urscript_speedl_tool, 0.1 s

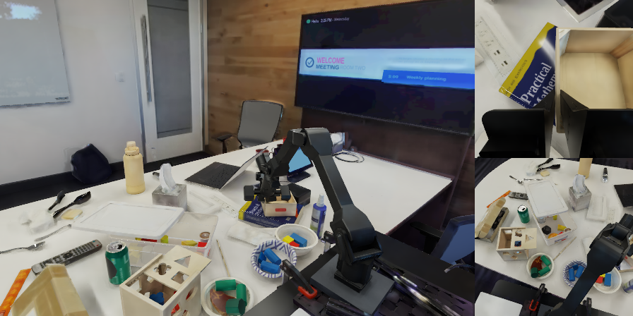R 133 563 1035, -3 83 56, 100 -1 7, 3. Camera 659, 1 34 94, 100 -3 0

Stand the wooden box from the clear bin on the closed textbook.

speedl(in_tool([0.000, 0.000, 0.000, 0.00, 0.00, 0.00]), a=5)
rq_move(255)
